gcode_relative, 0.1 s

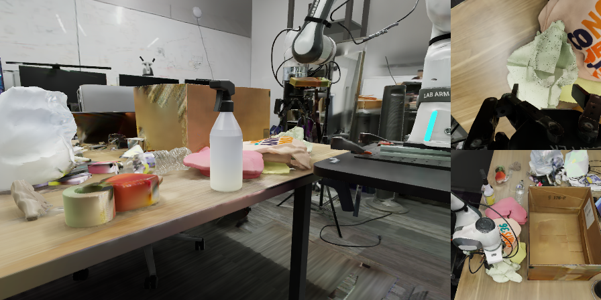R 450 21 109, 1 0 -100, 42 91 0, 82. Camera -143 883 199, 74 -65 -18, -66 -75 0

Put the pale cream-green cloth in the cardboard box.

G91 G1 X0.0 Y0.1 Z-13.0
